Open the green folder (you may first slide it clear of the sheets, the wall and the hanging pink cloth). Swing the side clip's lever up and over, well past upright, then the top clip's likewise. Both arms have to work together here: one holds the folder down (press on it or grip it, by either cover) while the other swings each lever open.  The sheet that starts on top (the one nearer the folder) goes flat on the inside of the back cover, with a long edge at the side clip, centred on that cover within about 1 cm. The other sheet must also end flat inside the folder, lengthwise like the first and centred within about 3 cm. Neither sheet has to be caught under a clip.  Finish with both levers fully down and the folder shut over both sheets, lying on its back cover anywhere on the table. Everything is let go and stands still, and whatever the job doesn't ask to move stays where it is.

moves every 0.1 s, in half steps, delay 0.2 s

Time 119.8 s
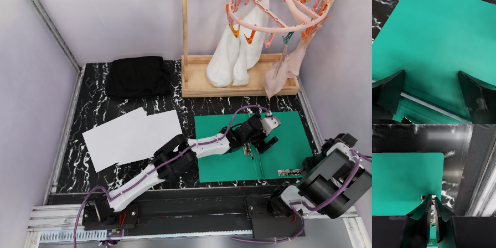C561 R618723313520598500504499400006 L585720357582542538542500409091

R495468498499502475494 L490532495497500508500
R493464498500502472494 L490532495497500508500
R491462499499502477494 L490532497497500508500
R489460498500502478494 L490534497497502510500
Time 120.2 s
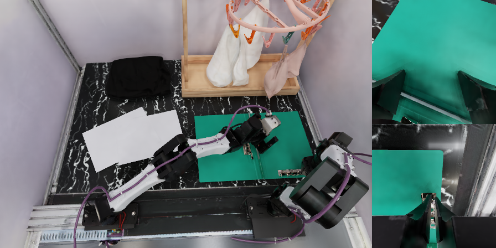C561 R618720313531595501505499400006 L585720357582542538542499409091

R489472498500502489494 L490534497497502510500
R490482497 L492536495497502510500
R493488498 L492536495499502509500
R496490500 L492536497499500509500
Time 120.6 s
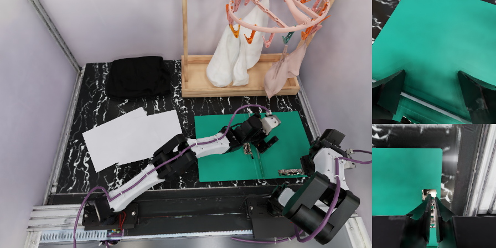C561 R617716312541591501504499400006 L585720357582543537542499409091

R496490501 L491534499499500509500
R496490501 L491534499499500509500
R496490501 L491534499499500509500
R498490501 L493534498498500507500
